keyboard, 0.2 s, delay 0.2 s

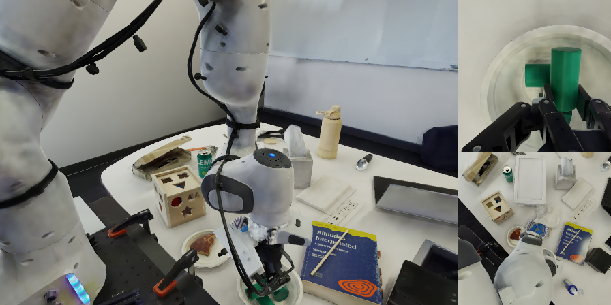R 76 566 437, 0 100 0, -47 0 88, 29. Camera 622, -1 44 90, 100 2 0

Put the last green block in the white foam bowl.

> x24
